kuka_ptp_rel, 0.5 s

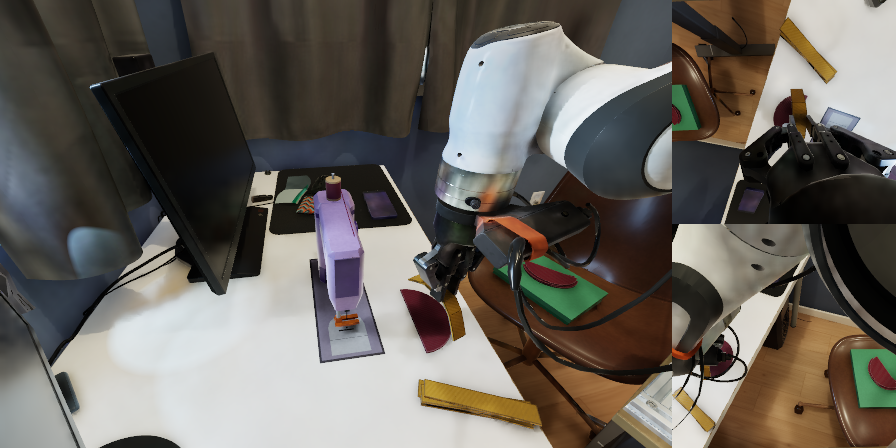R joints 27 11 23 -139 -12 150 62, 309 386 112, 2 0 -100, 2 100 0, 25. Camera 98 691 460, 74 -39 -55, -48 -88 -2

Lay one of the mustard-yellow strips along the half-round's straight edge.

PTP_REL {A1 2.96, A2 6.41, A3 -5.51, A4 2.57, A5 -1.53, A6 3.90, A7 13.74}
GRIP(14.6)
